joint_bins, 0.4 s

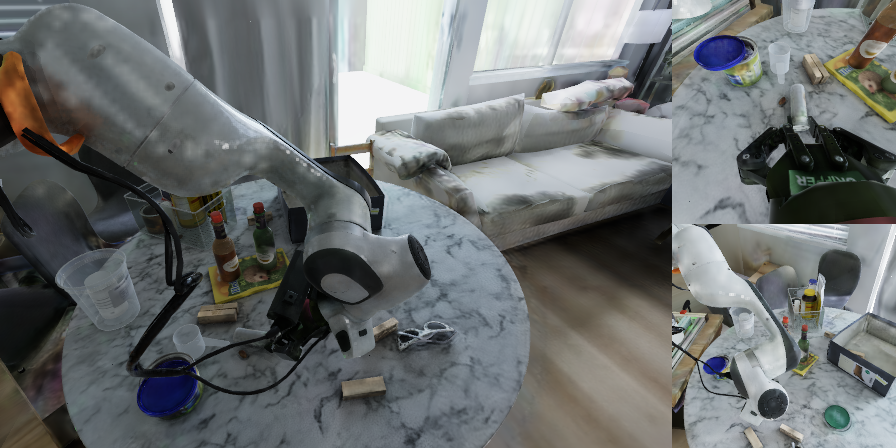R joints -24 49 -13 -89 31 94 13, 471 -218 22, -29 64 -71, 91 42 1, 33. Camera 216 -545 561, 67 48 -56, 58 -82 0

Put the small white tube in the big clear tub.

136 107 124 114 124 135 138 0
